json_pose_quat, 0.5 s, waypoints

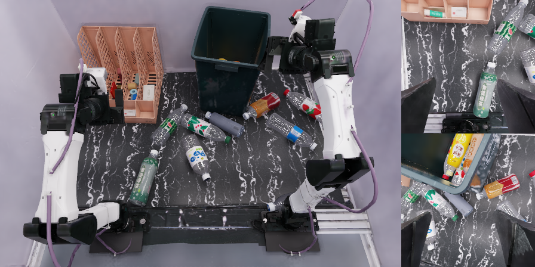R 408 -220 384, 76 31 -57, 21 -95 -23, 88. L 266 307 315, 70 1 -71, 1 -100 0, 88. Camera -178 13 947, 51 0 -86, 0 -100 0
{"right": {"position": [0.408, -0.220, 0.384], "rotation": [0.154, -0.885, -0.044, -0.438], "gripper": 0.088}, "left": {"position": [0.266, 0.307, 0.315], "rotation": [0.002, -0.925, -0.006, -0.379], "gripper": 0.088}}

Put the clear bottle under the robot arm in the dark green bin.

{"right": {"position": [0.280, -0.306, 0.284], "rotation": [0.106, -0.937, 0.250, -0.220]}, "left": {"rotation": [0.002, -0.925, -0.006, -0.380], "gripper": 0.089}}
